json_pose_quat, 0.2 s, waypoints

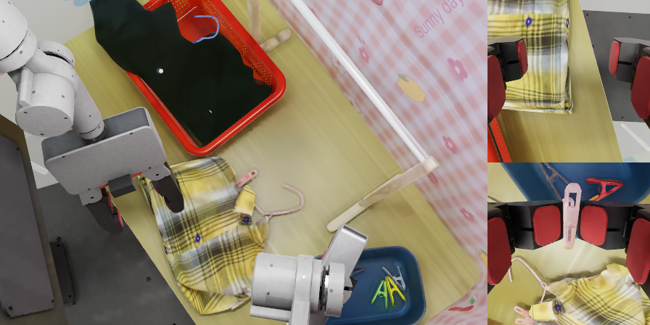R 510 -200 102, 13 -1 -99, -72 -69 -9, 2. L 195 23 132, 1 -35 -94, -100 0 -1, 106. Camera 353 -145 1187, 6 19 -98, 96 -29 0
{"right": {"position": [0.510, -0.200, 0.102], "rotation": [0.023, -0.918, 0.392, -0.061], "gripper": 0.002}, "left": {"position": [0.195, 0.023, 0.132], "rotation": [0.123, 0.696, -0.695, 0.131], "gripper": 0.106}}

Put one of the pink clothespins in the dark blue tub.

{"right": {"position": [0.546, -0.214, 0.104], "rotation": [0.043, -0.857, 0.508, -0.074], "gripper": 0.000}}
